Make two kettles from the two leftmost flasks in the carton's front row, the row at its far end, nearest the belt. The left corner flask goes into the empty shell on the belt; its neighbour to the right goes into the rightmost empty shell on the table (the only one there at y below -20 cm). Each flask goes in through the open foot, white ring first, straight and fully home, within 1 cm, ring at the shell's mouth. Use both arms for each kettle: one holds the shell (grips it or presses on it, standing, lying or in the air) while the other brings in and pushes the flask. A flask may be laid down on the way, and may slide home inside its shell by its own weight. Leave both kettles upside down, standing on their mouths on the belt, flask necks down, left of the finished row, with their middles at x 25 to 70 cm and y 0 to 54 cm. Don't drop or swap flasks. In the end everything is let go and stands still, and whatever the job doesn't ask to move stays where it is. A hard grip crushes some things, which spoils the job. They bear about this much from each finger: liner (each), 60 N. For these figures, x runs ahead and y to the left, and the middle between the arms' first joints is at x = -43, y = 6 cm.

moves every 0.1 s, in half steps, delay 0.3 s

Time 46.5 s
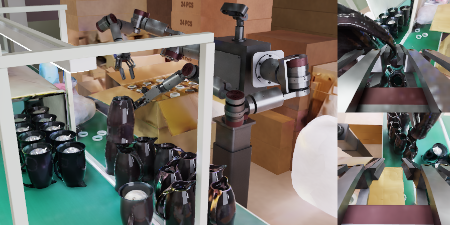C520 R449638749529580448417494444040e451584848 L456656675426561528543512589011e566621608

R525540613509462501500
R533552604510460507513
R542560598509458508513
R548566590508456510519
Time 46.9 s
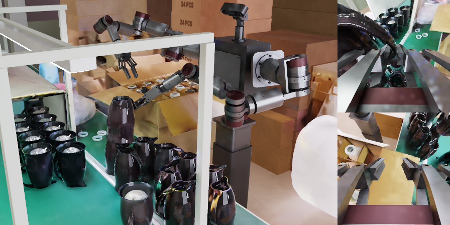C520 R453644774542583463437497423040e454588854 L456656675426561528543512589011e566621608

R549568581508458513512
R542558567507464512513
R535548555503470509507
R519526529502486504505
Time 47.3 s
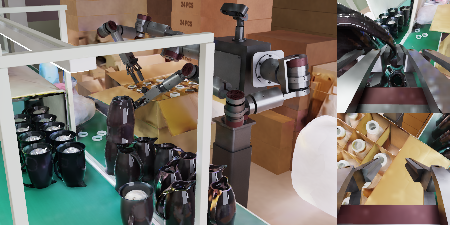C520 R462657793544588482465499406059e457592859 L456656675426561528543512589011e566621608

R504508508
hold
hold
hold
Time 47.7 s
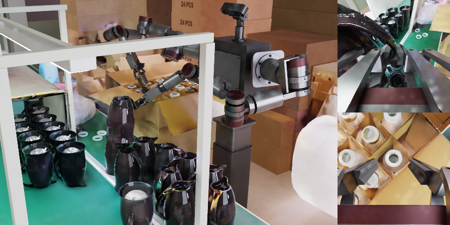C520 R468665802542590492481500402069e460596864 L456656675426561528543512589011e566621608

R506510499
R510522499
R513534499
R516540498499500502500
R518538498
R517536497
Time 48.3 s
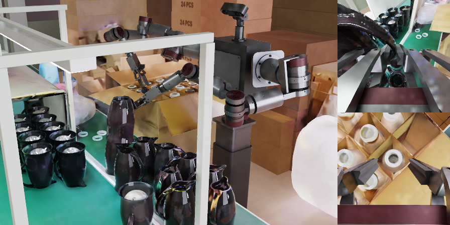C520 R469667802542590492481500402069e460596864 L456656675426561528543512589011e566621608

R513530499
R512524501
R508518498
R506514499
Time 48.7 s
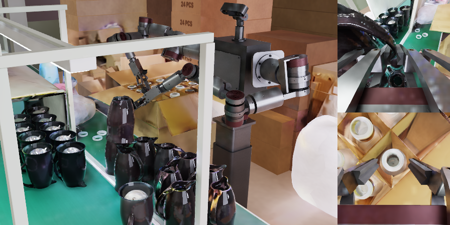C520 R472675801541591491481499402069e462597866 L456656675426561528543512589011e566621608

R504508501500498500460
R502502501500500500460
R500500500500500500460
R500500500500500500460
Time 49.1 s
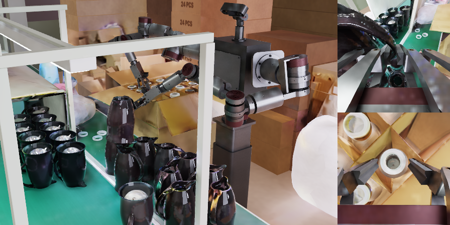C520 R473678801541591491481499402064e462597867 L456656675426561528543512589011e566621608

R500500500500500500460
R500500500500500500460
hold
hold
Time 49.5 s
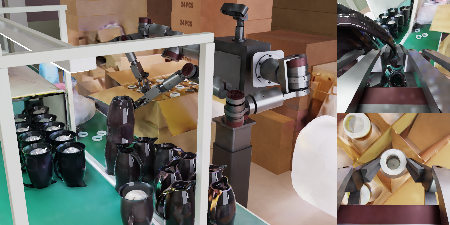C520 R474679801541591491481499402058e462597867 L456656675426561528543512589011e566621608

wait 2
R500484500 L502498497497502501490
R500468500 L504498493492504502490
R499442497 L507500490489504502490
R501424498 L507498486488504504490
R499402497 L508496484487506505490
R498386496 L507496483485506504490
R495382487499500502490 L507498483486506503490
